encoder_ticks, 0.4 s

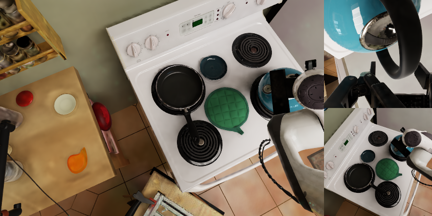R joints 7 6 -4 -118 -55 157 105, 707 11 193, 64 -29 -71, 70 61 38, 60. Camera 217 317 791, 22 14 -97, 52 -85 0
2124,2116,1999,706,1425,3838,3240,60

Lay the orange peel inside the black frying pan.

2126,2099,2006,698,1437,3822,3230,60
